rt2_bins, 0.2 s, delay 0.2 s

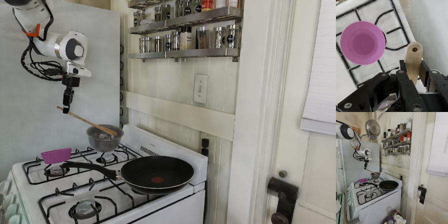R 385 445 251, -17 7 -98, 42 91 -1, 23. Camera 77 -629 456, 64 75 -19, 76 -65 4

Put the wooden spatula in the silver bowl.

0 129 128 123 128 128 128 255
